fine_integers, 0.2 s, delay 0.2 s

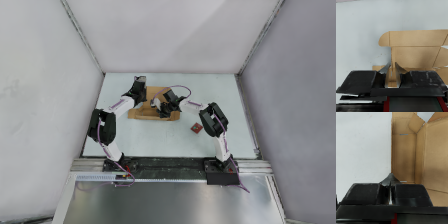R 322 68 55, 0 70 -71, 100 -4 -5, 1. L 441 194 121, 74 0 -68, -4 -100 -4, 17. Camera -179 2 985, 50 2 -87, 1 -100 -1
32208,6816,5452,-18069,-17005,-6955,127,44073,19382,12060,-28571,816,-12557,1682

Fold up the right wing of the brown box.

32516,6853,5463,-18039,-17401,-7265,0,44913,24227,12739,-32412,-264,-9611,0
